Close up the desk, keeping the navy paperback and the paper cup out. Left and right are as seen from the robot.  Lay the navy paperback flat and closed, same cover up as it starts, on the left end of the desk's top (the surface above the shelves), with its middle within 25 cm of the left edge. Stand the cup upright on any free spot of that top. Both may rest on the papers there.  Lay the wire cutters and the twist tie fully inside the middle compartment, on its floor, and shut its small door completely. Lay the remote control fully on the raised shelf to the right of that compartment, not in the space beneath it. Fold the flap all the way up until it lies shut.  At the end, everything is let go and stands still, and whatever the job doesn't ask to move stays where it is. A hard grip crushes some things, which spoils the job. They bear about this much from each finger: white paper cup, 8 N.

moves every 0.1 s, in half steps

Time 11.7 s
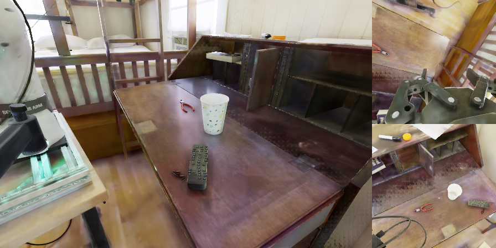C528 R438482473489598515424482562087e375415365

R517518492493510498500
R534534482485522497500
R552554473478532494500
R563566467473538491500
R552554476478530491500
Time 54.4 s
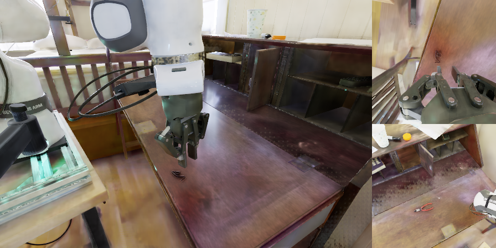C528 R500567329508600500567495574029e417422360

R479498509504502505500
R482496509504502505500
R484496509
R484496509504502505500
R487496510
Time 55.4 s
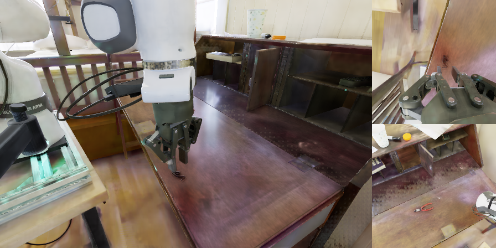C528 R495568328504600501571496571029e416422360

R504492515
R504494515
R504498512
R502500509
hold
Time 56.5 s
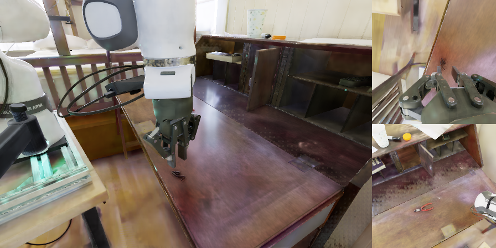C528 R495568330503600502568496573029e415421360

R500540497499494498500
R506542495
R511540494
R511538494
R512534493
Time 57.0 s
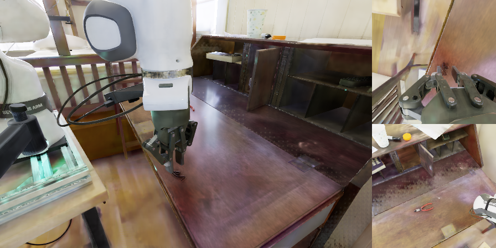C528 R493572331503600503568496574029e417423359

R512532493
R512530493
R512530493
R512530493
R514526492
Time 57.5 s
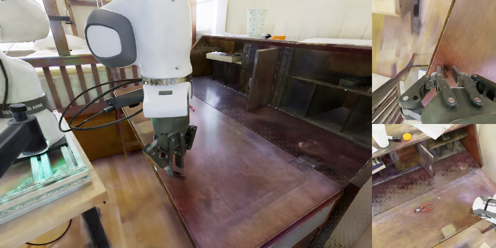C528 R493575331503600503568496573029e419424358

R514522492
R514518492
R514516492
R514516492
R512516493
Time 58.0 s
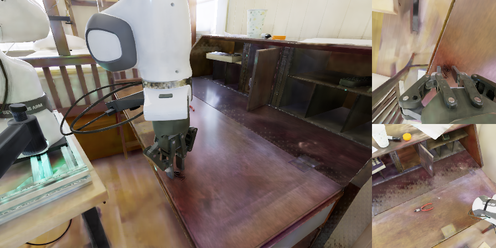C528 R494576331504600502568496574029e420424357

R510512493
R508506494
R506502495
R502500496
hold
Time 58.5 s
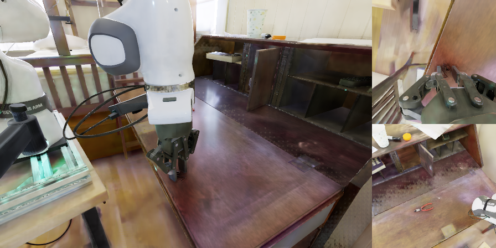C528 R495577330504600502566496575029e422425357

hold
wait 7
R498502501
hold
R498504501
R498504501
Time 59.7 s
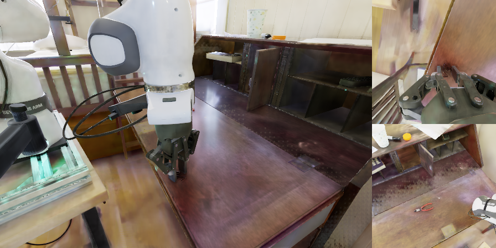C528 R495577330504600502567496574029e422425357

R498504501501498502471
R498504501501498502471
R498504501501498502474
R498502507501498502484
R499502508501498502484
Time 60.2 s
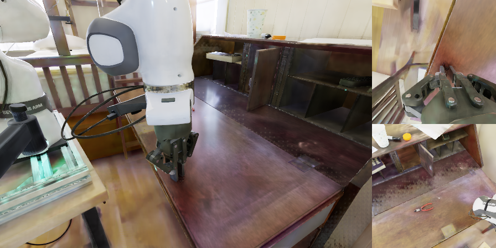C528 R495577329504600501567496574016e421425357

R499502508501498502484
R499502508
R499502508
R499502508
R499502508
R499478508
R499454508
R499432506
R501408502
R500418500
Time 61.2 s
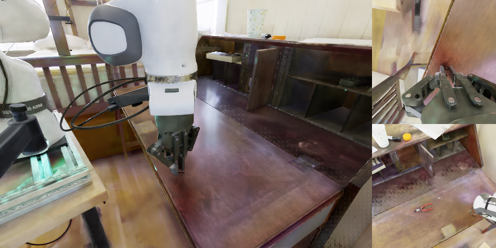C528 R495572330502600502566497575016e419424358

R498436501
R495458504
R492474503
R492482503
R492484503
